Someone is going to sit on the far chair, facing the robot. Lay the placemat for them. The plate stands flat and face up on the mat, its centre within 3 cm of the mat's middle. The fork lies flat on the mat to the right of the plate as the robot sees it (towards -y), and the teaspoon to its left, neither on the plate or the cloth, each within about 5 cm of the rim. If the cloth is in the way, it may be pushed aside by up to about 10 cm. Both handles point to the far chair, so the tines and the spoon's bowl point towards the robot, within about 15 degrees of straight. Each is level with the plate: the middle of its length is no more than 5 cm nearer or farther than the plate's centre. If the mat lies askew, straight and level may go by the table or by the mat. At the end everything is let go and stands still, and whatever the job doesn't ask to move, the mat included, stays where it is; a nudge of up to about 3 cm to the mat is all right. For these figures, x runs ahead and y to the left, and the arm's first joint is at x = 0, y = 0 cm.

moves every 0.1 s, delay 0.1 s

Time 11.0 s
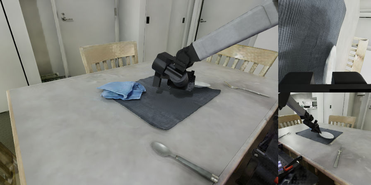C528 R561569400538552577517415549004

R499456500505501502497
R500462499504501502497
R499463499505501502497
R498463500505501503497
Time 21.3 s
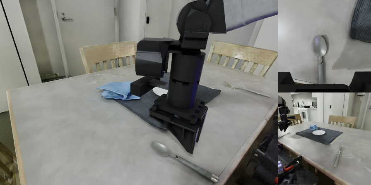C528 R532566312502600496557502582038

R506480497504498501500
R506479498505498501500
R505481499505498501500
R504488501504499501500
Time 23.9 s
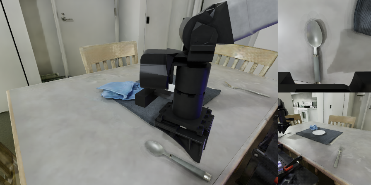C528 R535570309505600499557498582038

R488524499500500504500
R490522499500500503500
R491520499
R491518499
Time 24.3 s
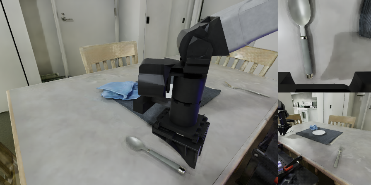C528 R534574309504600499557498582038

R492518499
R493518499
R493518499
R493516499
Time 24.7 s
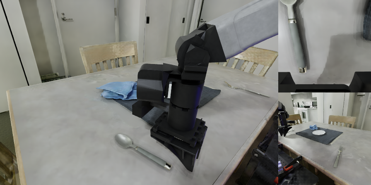C528 R533577309504600499558498582038

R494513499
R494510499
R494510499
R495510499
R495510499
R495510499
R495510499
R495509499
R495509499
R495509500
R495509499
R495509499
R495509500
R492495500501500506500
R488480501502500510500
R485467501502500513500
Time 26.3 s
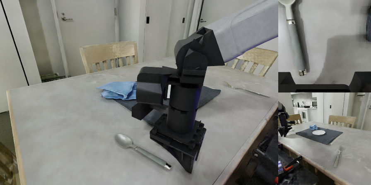C528 R533579309503600499558499582038

R482453501503500516500
R480439502503500519500
R479432501503499520500
R484447500502499515500
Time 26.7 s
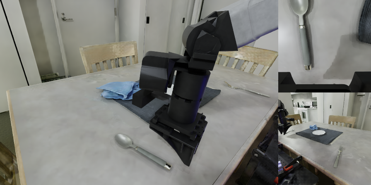C528 R530571310494600501558503582038

R489464500502499510500
R493477499501499506500
R494479499501499505500
R494480499501499505500
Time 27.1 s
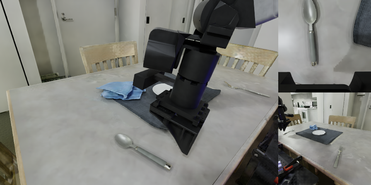C528 R528565310487599502557506582038

R494479499501499505500
R495480499501499505500
R497482499501500504500
R499488500
R502495500
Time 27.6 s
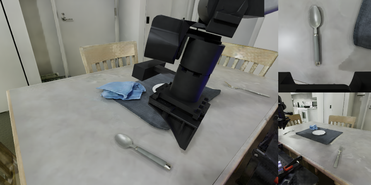C528 R526560310482598503557508582038

R504502500
R505505500
R504504500
R503504500
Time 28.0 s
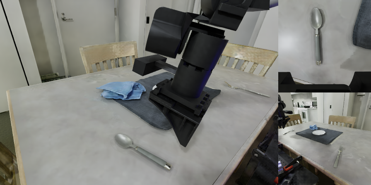C528 R526559310481598503556509582038

R502504501
R501504501
R501504501
R501504500
R501504500
R501504500
R491504500503499501500
R483504500506498503500
R477503499508498504500
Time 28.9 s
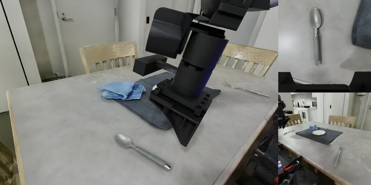C528 R526559310482598504557507582038

R477504500507498504500
R478505502506499505500
R479506504506500505500
R477505504506501505500
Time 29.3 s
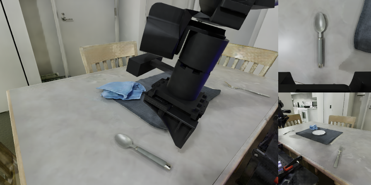C528 R524558309480597510555503584038

R474505502505500506500
R474505501505500506500
R476505502504500506500
R476505502504500506500
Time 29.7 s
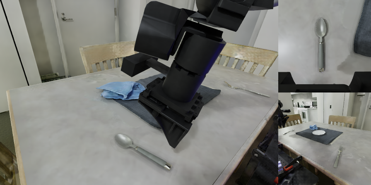C528 R520559309478597515554500584038

R478505502504500506500
R480504502503500505500
R483504501502500505500
R484504501501500504500
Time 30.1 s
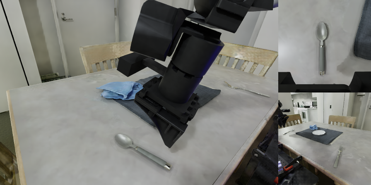C528 R518559309477596518554498584038

R485505501500500504500
R486505500500500504500
R488505500500500503500
R492503500
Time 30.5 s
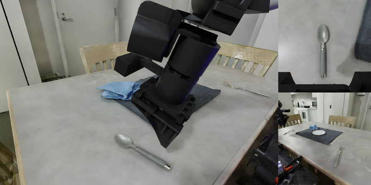C528 R516560309475595518555499584038

R495500500
R497499500
hold
hold
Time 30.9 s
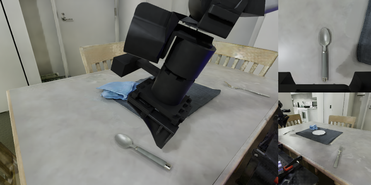C528 R514560310473595518555499584038

R502501499
R502501499
R502501499
R502501500
R502501500
R502501500
R502501500
R494513506
R486524511
R480531515
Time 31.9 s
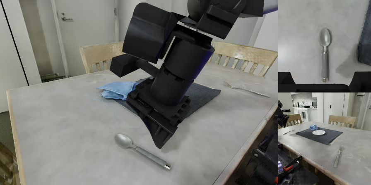C528 R513561310473595518555499584038

R483524514
R486518514
R487511513500499504500
R486511512500499505500
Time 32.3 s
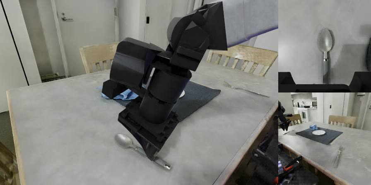C528 R511572311477596518555497583038

R488512510500499504500
R492512509500499503500
R495511508
R497511508
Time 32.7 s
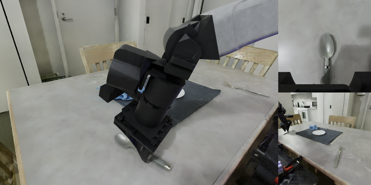C528 R508575312474595519555499583038

R499513508
R502516508
R504518507
R505516507
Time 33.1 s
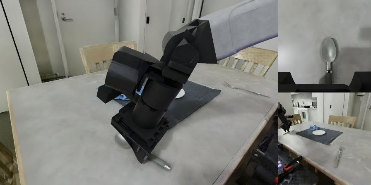C528 R506576313472594519555500583038

R504512507
R504508507
R504507507
R504506507
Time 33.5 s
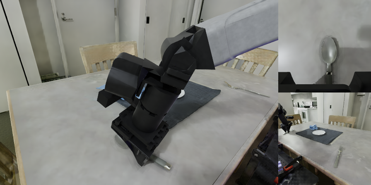C528 R506578313472594519555500583038

R505506507
R505506506
R505505505
R505505505
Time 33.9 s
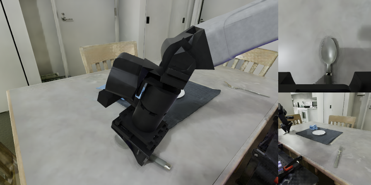C528 R506579313472594518555500584038

R505505505
R504505505
R504505505
R505505505
R504505505
R504505505
R504505505
R504505505500500499462
R504505505500500499462
R505505504500500498476
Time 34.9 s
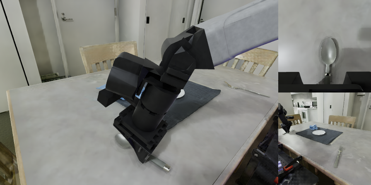C528 R506579314471594518554501584018

R506505502500500498490
R506505502500500498490
R506505502500500498490
R505490502
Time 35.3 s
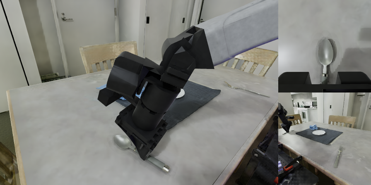C528 R505579314471594518554501584010

R504475502
R503461502
R501447501
R498453499
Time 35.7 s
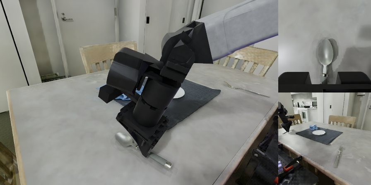C528 R506575315473595518554500584010

R502468496
R508482496500500497490
R508485495500500497490
R505484496
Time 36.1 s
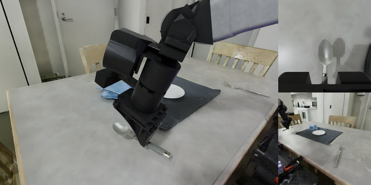C528 R505569315472595518555500584010

R502484496
R500484497
R498486497
R498489498
